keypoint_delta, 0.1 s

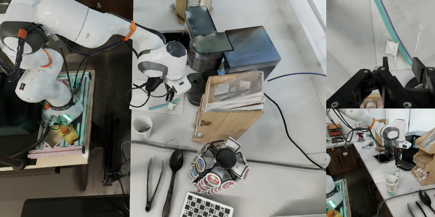R 41 883 508, -1 100 2, 23 -2 97, 41. Camera 1002, 0 89 45, 100 0 0

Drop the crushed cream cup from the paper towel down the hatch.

R499509499503500496507499504
